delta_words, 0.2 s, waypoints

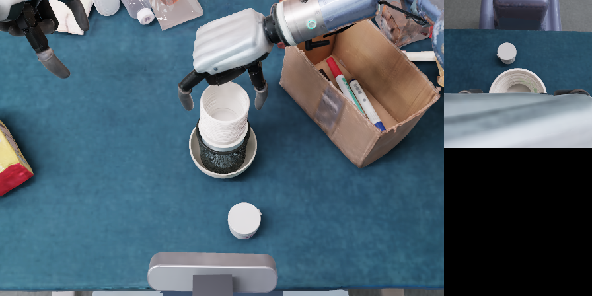R 8 659 378, 1 86 -51, -100 -1 -2, 91, tips -19 76 134, -30 156 143, -34 76 91, -46 75 79, -60 76 58. L -202 576 417, 63 74 -25, 10 24 97, 85, tips 6 77 133, 18 154 138, 25 79 87, 42 76 78, 55 79 64. Camera 859, 1 91 42, 100 -1 0

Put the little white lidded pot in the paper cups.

R right 2 up 17 near 11 tipaway 3 close 10t500500500i500499500 L right 0 open 6t500501500i500499500
